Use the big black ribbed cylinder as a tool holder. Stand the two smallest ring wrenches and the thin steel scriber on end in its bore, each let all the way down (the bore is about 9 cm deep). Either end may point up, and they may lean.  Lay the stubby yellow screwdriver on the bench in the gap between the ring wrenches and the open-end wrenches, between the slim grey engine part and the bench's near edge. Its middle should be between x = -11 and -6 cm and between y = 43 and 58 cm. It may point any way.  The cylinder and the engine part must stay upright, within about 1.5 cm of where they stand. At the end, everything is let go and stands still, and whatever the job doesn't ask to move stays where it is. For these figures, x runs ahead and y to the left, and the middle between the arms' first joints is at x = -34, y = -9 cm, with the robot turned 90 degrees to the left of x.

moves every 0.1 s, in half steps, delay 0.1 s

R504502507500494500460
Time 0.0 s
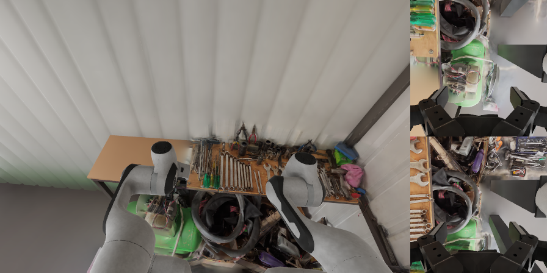C549 R587719336502600494495494400085e579629223 L464715349500600500493500400085e454630231

R510504513500490500460
R523512528500476500460
R536520542498464501460
R548528555498452501460
R554534566496446500472
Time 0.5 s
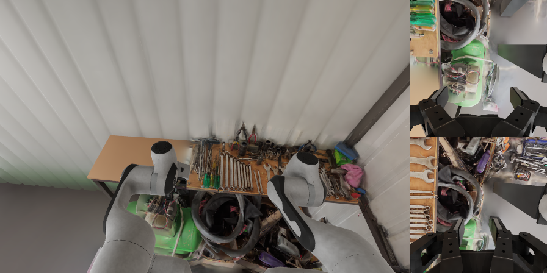C549 R589719339501600497506497400032e579628225 L464715349500600500493500400085e454630231

R553538571496444500486
R552538574495444499500
R550538575495442499500
R550536575495442499500
R552536574495442499500
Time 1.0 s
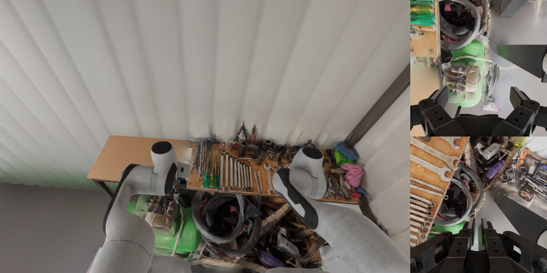C549 R599724350501600499540499408011e583624238 L464715349501600500493500400085e454630231

R552536574496442498500
R554536573496442498500
R554536573496442498500
R554538573496442498500
R554538573496442498500
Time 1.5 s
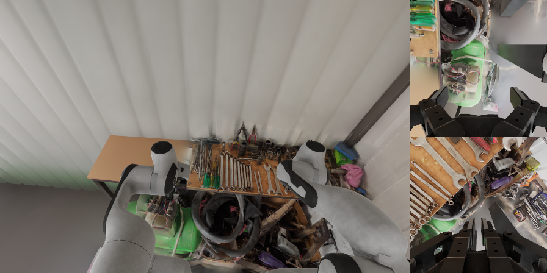C549 R608729362500600500570500429011e586622253 L464715349500600500493500400085e454630231

R552538574497442499500
R550538575498442501500
R547538577497444502500
R547540577498444504500
R548544579498444504500
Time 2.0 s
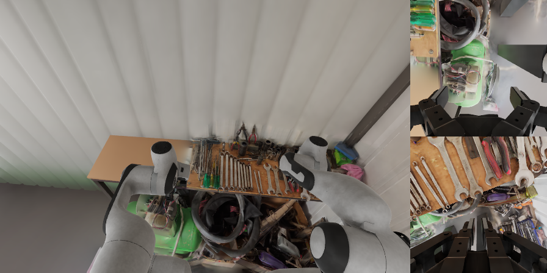C549 R618734374501600501591499459011e588623268 L464715349500600500493500400085e454630231

R551548581498444501500
R554552582498444501500
R559554582498446501500
R545544562497462502500
R549544562496462500500
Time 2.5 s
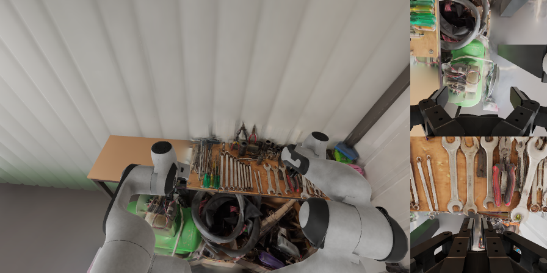C549 R627740386500600501600500494011e588627284 L464715349501600500493500400085e454630231

R551544565498458501500
R540536553498466501500
R543540558498464504500
R546546564498458504500
R534540554498466504500
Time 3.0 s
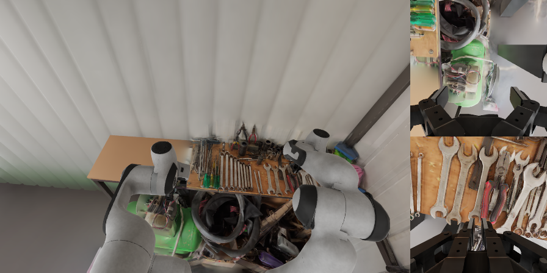C549 R635745395502600501598498518011e590632296 L464715349501600500493500400085e454630231

R540544558498464504500
R543548563496458505500
R533538553496466505500
R538542559496464505500
R543546563496458505500
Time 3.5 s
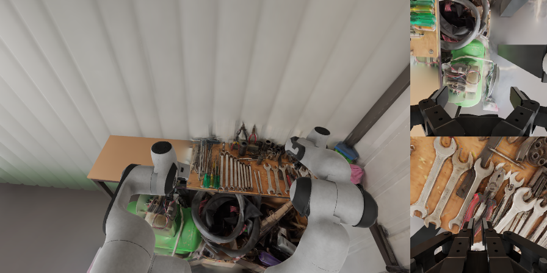C549 R643751404502600501591498541011e593639306 L464715349501600500493500400085e454630231

R533538553497466506500
R538544559497464506500
R543548563497458506500
R533540553499466505500
R538544559499464505500
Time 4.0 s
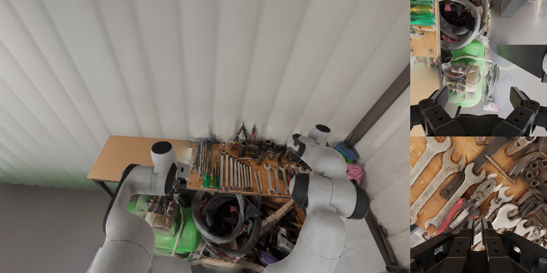C549 R651756413502600500578498562011e599648314 L464715349501600500493500400085e454630231

R543546563499458505500
R534538552497466506500
R540544558499462505500
R545548562498456504500
R543558563498448504500
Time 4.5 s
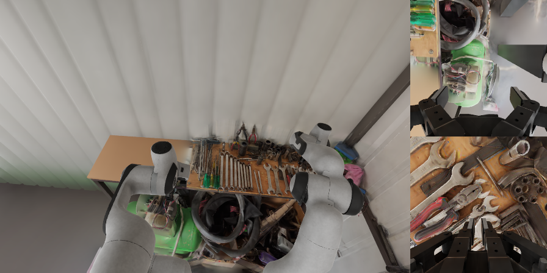C549 R657761422501600501562499579011e605658321 L464715349501600500493500400085e454630231

R542566561497446502500
R535574553496444500500
R529574546497448499500
R519560533497460499500
R515550526497466499500
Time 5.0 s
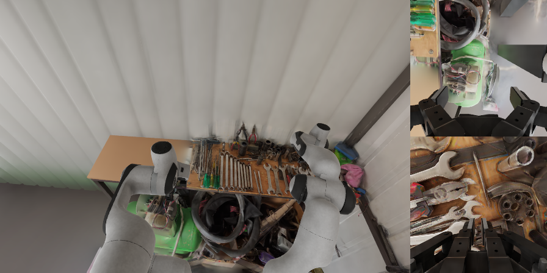C549 R663771431500600501533499594011e611673327 L464715349501600500493500400085e454630231

R514538520497470499500
R512532516497474499500
R511530515497478499500
R510526510496484500500
R507526508496486500500
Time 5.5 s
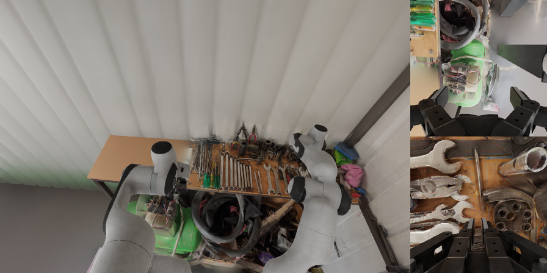C549 R664777434500600501518499598011e613681329 L464715349501600500493500400085e454630231

R505526509497488499500e523544500
R503528510498488501500e525542499
R504524507499492503500
R506522503
R505518501
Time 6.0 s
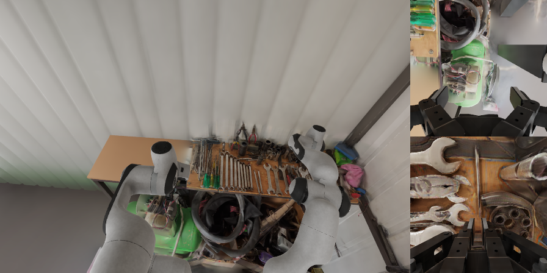C549 R663779435500600501511499599011e615685329 L464715349501600500493500400085e454630231

R503516501
R501514502
R503512501
R504512500
R504512500
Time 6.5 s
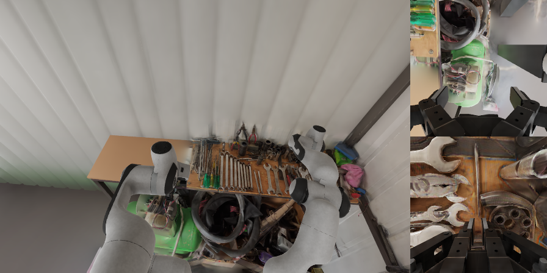C549 R663780436500600501511499599011e616686329 L464715349501600500493500400085e454630231

R503510501
R503506501
hold
hold
R497496499
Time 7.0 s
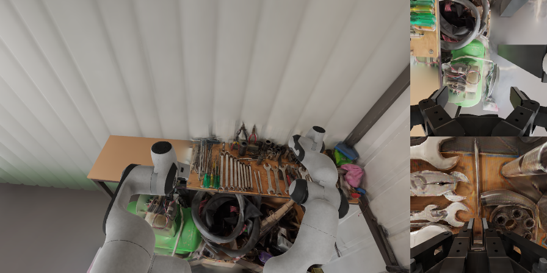C549 R664782436500600500511500599011e616689329 L464715349501600500493500400085e454630231

R497496499
R496498498
hold
hold
hold
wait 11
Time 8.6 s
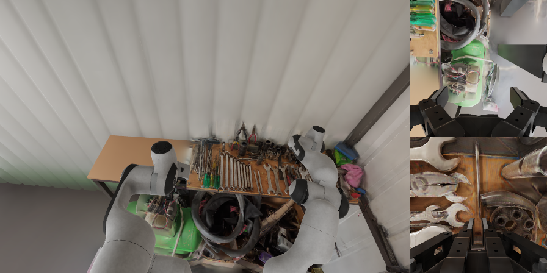C549 R664782436499600500510500599011e616689329 L464715349501600500493500400085e454630231

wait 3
R504502502
R503504501499498498500
R503506501
R500510500500496500500
R498512501500494500500
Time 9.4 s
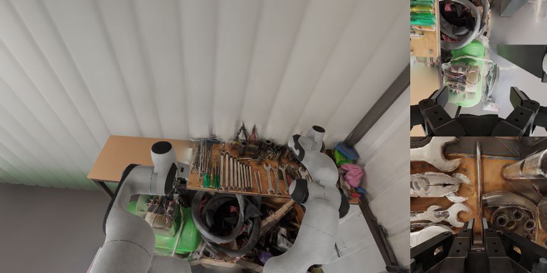C549 R664782435499600499510501600011e616688329 L464715349501600500493500400085e454630231

R495512503
R492510507
R492508509e508508498
R491506512e510510497
R489506513
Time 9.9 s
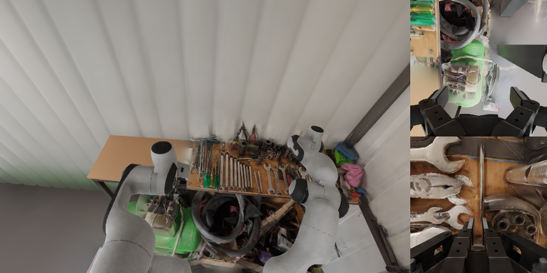C549 R662782435501600498506501600011e616688329 L464715349501600500493500400085e454630231

R494508510504506502500
R500510504502506503500
R505510504502506503500
R505510504502506503500
R505510504501506502500
R505510504501506502500
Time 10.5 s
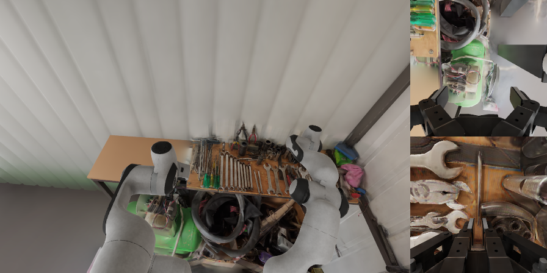C549 R660782436501600499505501600011e616688329 L464715349501600500493500400085e454630231

R505508504501506502500
R505506504
R506502506
R504500507
R501498506
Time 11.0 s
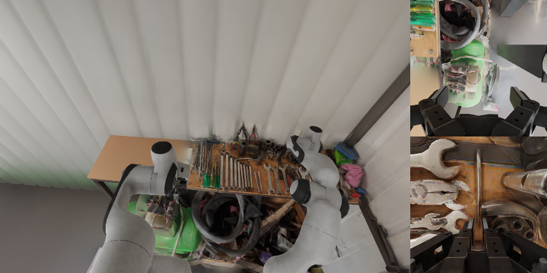C549 R661783436500600499508501600011e617689329 L464715349501600500493500400085e454630231

hold
hold
hold
hold
hold
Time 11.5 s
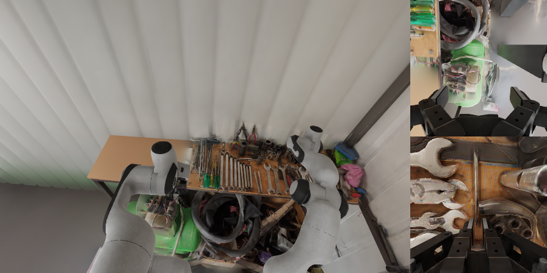C549 R661783437500600499508501600011e617690329 L464715349501600500493500400085e454630231

R496502498
R495504496
R494506494
R493510492
R495514491
R495518491
R496520493
R496520493e512494493
R497518495e514494492
R496516498
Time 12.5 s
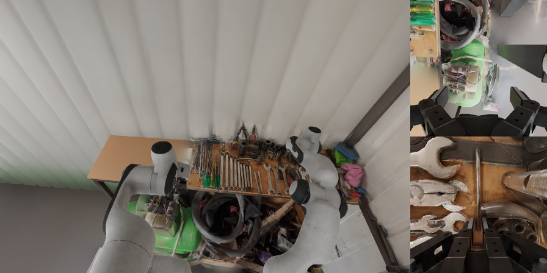C549 R661785436501600498508502600011e617691329 L464715349501600500493500400085e454630231

R497516495
R497516495
R497516495
R497516495
R497516495
R497516495
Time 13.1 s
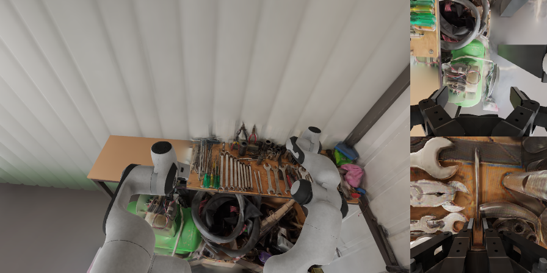C549 R661785437500600499508501600011e618691329 L464715349501600500493500400085e454630231

R497516495
R497516495
R497516495
R497516495503498501489
R497516495503498501489
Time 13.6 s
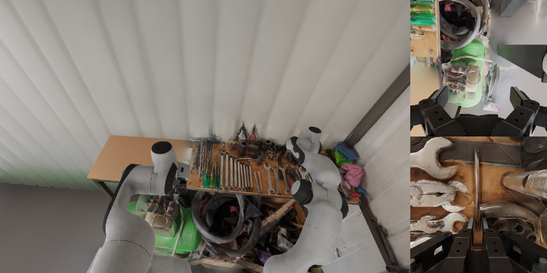C549 R661785437500600499508501600010e618691329 L464715349501600500493500400085e454630231

R496516493501498502491
R496516493500498500495
R496516493500498500495
R496516493500498500495
R496516493
R496516493
R496516493
R496516493
R496510493
R496506493
R497484490
R497460488502496499495
R492420479506492494495
R486380469507488489495
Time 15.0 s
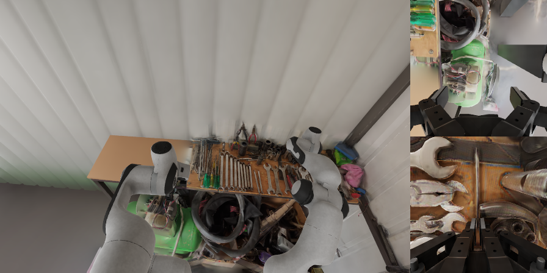C549 R661785437501600500508499600004e618689328 L464715349501600500493500400085e454630231

R475344452511482482495
R473370449506486487495e495332431
R463366431506484483495e486324416
R454376425511480480495
R449378423515476473495
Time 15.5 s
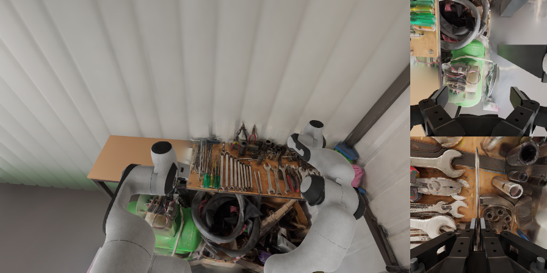C549 R658763437510599509498491600004e617668321 L464715349501600500493500400085e454630231

R434388425517474469495
R421398428518472467495
R413412433519472466495
R411422438520472463495
R414426443522472462495
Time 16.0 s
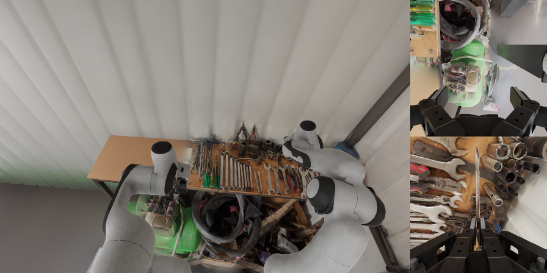C549 R646744433526593528476479595004e609646308 L464715349501600500493500400085e454630231

R421426446522474462495
R424424449523474464495
R428422451523474464495
R430422455524474465495
R430424459524476465495
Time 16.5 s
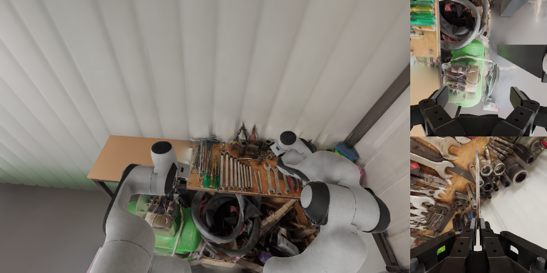C549 R627733431539578549450473582004e597635299 L464715349501600500493500400085e454630231

R429436469524476465495
R428446479524476465495
R452462481517486477495
R455472489517486477495
R454476496519486473495
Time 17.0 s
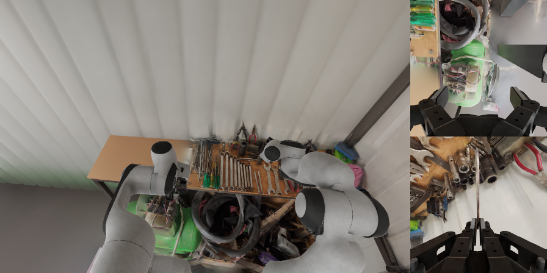C549 R610725431542560568430474566004e590631294 L464715349501600500493500400085e454630231

R467478496517490477495
R454480501518488476495
R445480504521484472495
R457484502518488478495
R449488504518486476495
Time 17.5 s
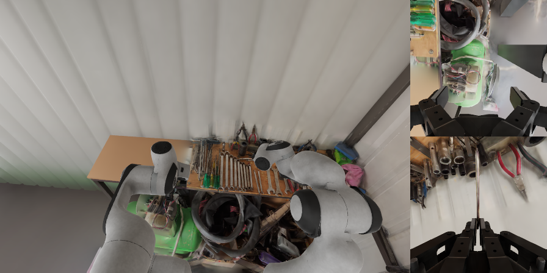C549 R599723434540545580418479553004e587631295 L464715349501600500493500400085e454630231

R445490509519484473495
R460492507518488478495
R453498515518488478495
R449500525518486476495
R458500524518488478495
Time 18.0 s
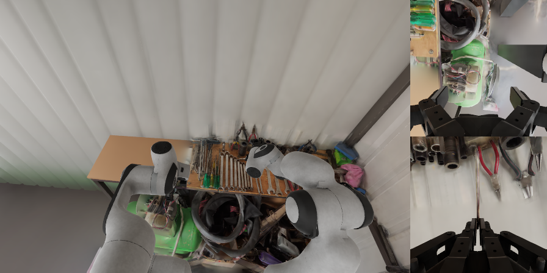C549 R586722438535530589409487540004e584632297 L464715349501600500493500400085e454630231

R454504536516488479495
R454506548514490480495
R453504559515490482495
R472502551511494487495
R483506554509496488495
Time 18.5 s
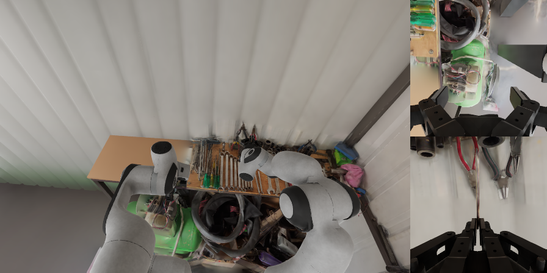C549 R573724444528518594405494529004e582636303 L464715349501600500493500400085e454630231

R493506552507498489495
R495504551508498486495
R498504545506498487495
R505504541506500490495
R511504535502502492495
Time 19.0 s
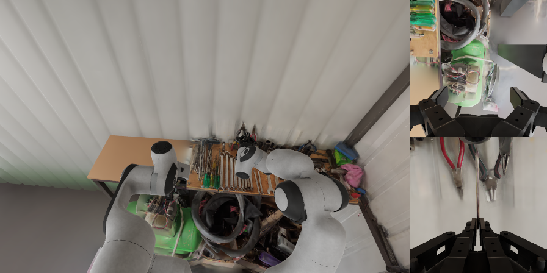C549 R569726452524513596403497525004e581641310 L464715349501600500493500400085e454630231

R518502531502504492495
R519500528502504492495e488516516
R519500526502504492495e487514514
R519500526502502492495
R519500526500502493495
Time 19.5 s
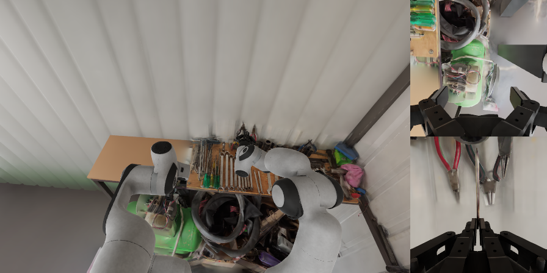C549 R568728456524512596403498524004e581644314 L464715349501600500493500400085e454630231

R521498520501504495495
R521496516
R520494511500504496495
R518492508500502496495
R519490505500502496495
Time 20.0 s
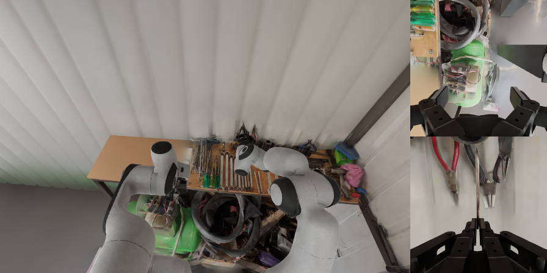C549 R569729458524511596403498524004e580646315 L464715349501600500493500400085e454630231

R519492505499502494495
R516492504
R510494501
R504496500
hold
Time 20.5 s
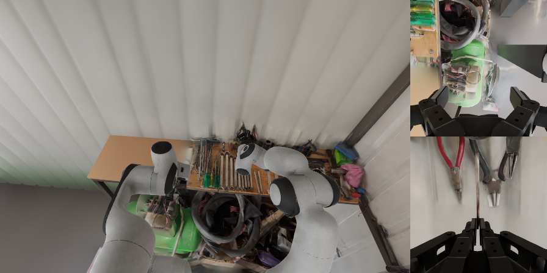C549 R571728460525511596403500525004e580646315 L464715349501600500493500400085e454630231

hold
hold
hold
hold
hold
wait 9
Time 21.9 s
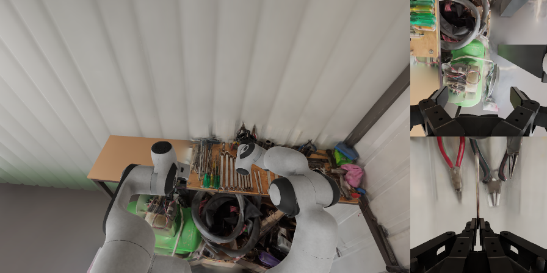C549 R571728460525511596403500525004e580646315 L464715349501600500493500400085e454630231

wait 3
R498504501
R497510502
R496514505
R496520505
R495522507
R493526508
R493530511
R494530513
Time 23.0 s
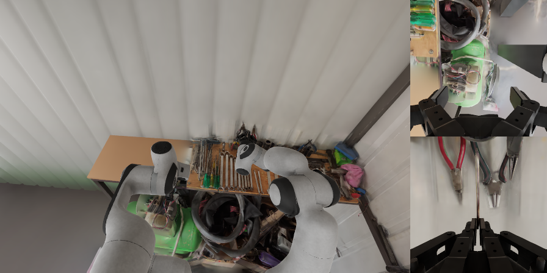C549 R571729459525512596403501525004e580646315 L464715349501600500493500400085e454630231

R494532513
R492532514
R493528516
R493528516e484524521
R493528516e482524522
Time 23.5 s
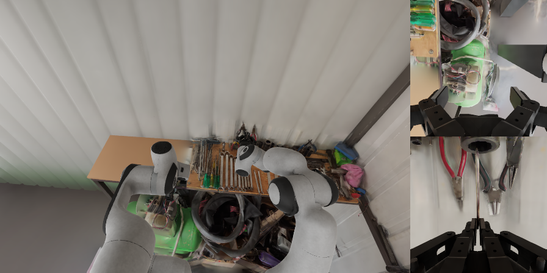C549 R571733459525513596403501525004e580647317 L464715349501600500493500400085e454630231

R491524517505500501495
R491526517506500503495
R492526518506500503495
R494526517506502503495
R494528517506500503495
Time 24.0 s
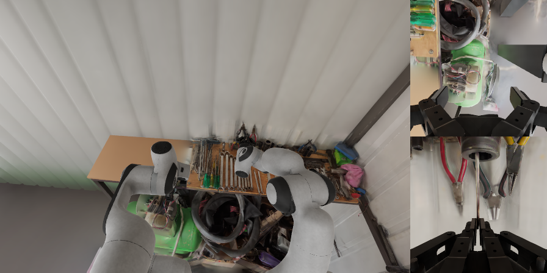C549 R571736458525513596403502525004e578648317 L464715349501600500493500400085e454630231

R494530517506500503495
R492528518506500503495
R492528518506500503495
R492530518506500503495
R493528520506500503495e481528523
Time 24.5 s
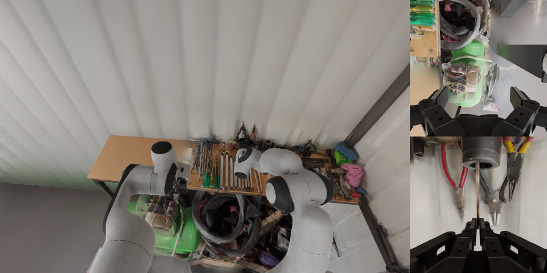C549 R571739458526513596403502526005e578650319 L464715349501600500493500400085e454630231

R493530520506498503495e478530522
R493532520506498503495
R490530519506498503495
R490532519506498503495
R490532519506498503495
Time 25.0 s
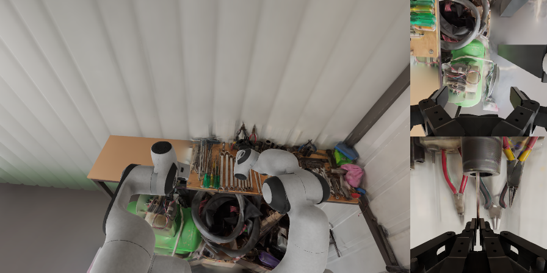C549 R571742458526513596404502526005e576651320 L464715349501600500493500400085e454630231

R491530521506498503495
R491532521506498503495
R491532521506498503495
R490530519506498503495
R490530519505498501495e478532522
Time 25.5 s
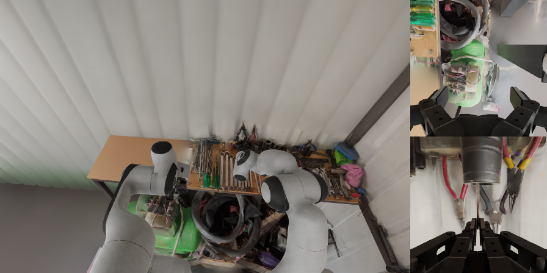C549 R571745458527513595404502527005e576653321 L464715349501600500493500400085e454630231

R489532520505496501495e477532520
R489530520506496503495
R488532519506498503495
R489532520506498503495
R490530519506498503495
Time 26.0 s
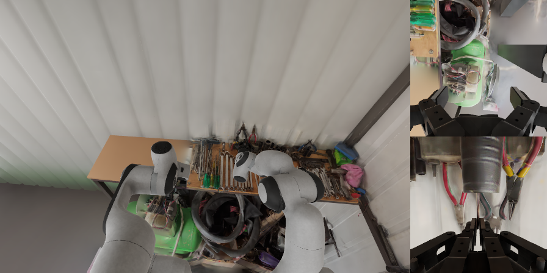C549 R571748458527513596404502527005e574654322 L464715349501600500493500400085e454630231

R491532521506498503495
R490532519506498503495
R490530519505496501495
R490532519505496501495e477534520
R489532520506496503495e474534519
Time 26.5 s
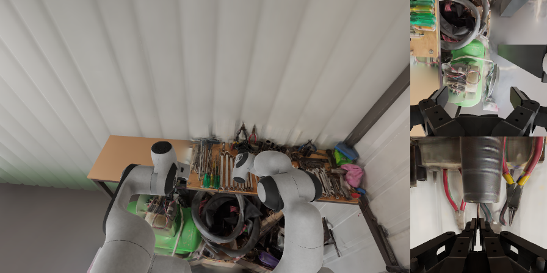C549 R571751458527513595404502527005e573656323 L464715349501600500493500400085e454630231

R488532519506496503495
R486534520505496501495
R488534519505496501495
R489532520506498503495
R490532519506498503495
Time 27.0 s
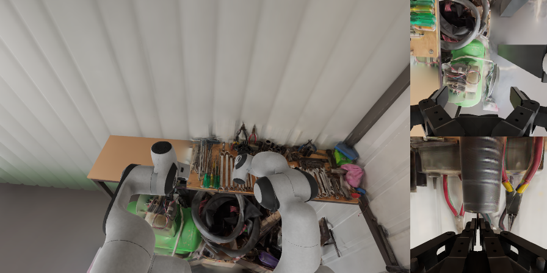C549 R571754458527513595404502527005e571658324 L464715349501600500493500400085e454630231

R490532519506498503495
R489530520506498503495
R489532520506496503495e474538519
R488536519506496503495e472540519
R488540519505496501495
